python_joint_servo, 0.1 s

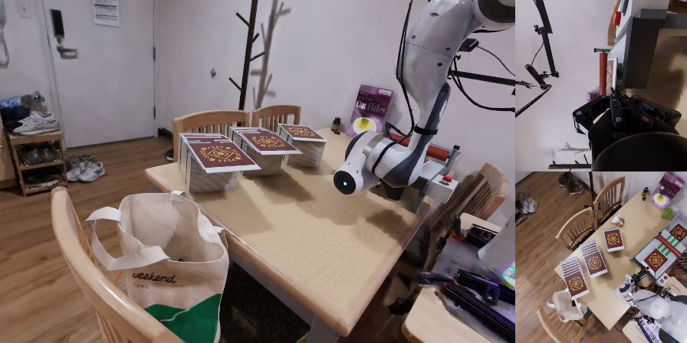R joints 11 35 2 -136 -74 87 82, 376 -183 137, -6 -100 0, -1 0 -100, 4. Camera 152 821 439, 58 -70 -42, -71 -68 15
arm.servo_j([0.184, 0.605, 0.041, -2.377, -1.298, 1.519, 1.425])
arm.gripper.move(0.004)

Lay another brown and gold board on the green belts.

arm.servo_j([0.179, 0.647, 0.023, -2.351, -1.334, 1.531, 1.453])
arm.gripper.move(0.000)
